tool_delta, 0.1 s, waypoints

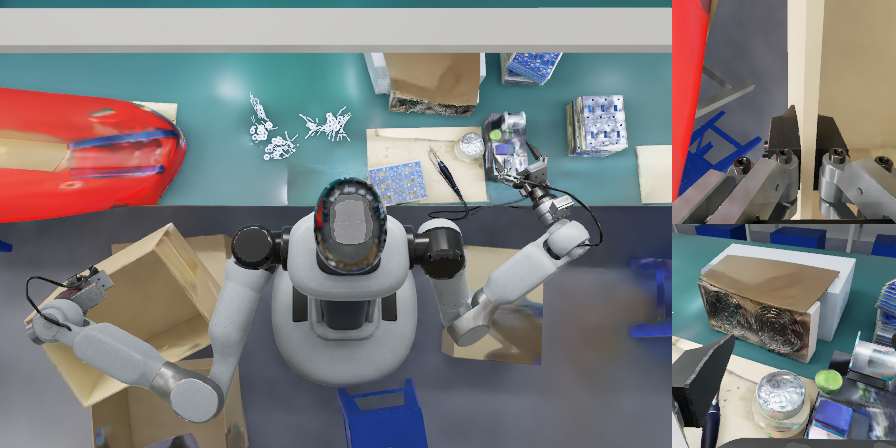R 474 1376 416, -37 26 89, 92 0 39, 98. L -659 1410 60, -17 92 35, 47 39 -79, 5. Camera 1600, 0 99 15, 100 0 0

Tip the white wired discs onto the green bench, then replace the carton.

L514504550490501506495
